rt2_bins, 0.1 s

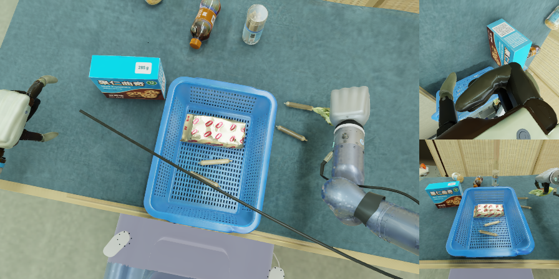R 520 -287 81, -1 0 -100, 99 16 -1, 32, tips -29 99 111, -48 125 134, -43 83 84, -52 90 63, -65 85 49. L 360 367 181, 46 -52 -72, 86 4 52, 106, tips 14 67 141, 28 160 148, 27 82 90, 50 87 92, 55 81 62. Camera 223 10 805, 22 2 -97, 21 -98 3

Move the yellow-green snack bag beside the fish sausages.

0 127 137 124 128 127 120 211 128 128 128 128 128 128 128 128 128 128 128 128 128 128 128 128 128 128 128 128 128 0 128 128 128 128 128 128 128 128 128 128 128 128 128 128 128
